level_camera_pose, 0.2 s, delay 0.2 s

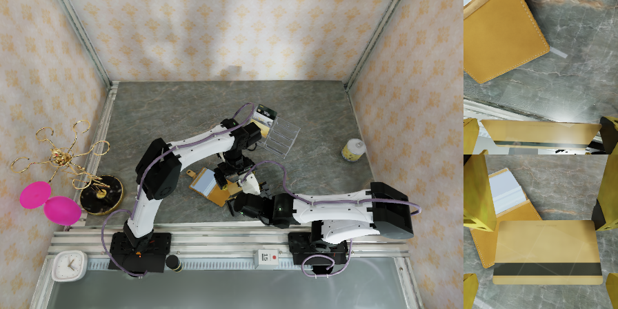R 59 869 338, -33 71 62, 88 0 47, 92. L 38 874 385, 12 96 -26, 88 1 48, 84. Camera 960, 2 87 49, 100 -2 0
R515717335467571562588500547092 L509719346512596474588501548084

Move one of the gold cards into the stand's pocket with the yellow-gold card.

R517717332467571562588499547093 L507714353511596476589501545074
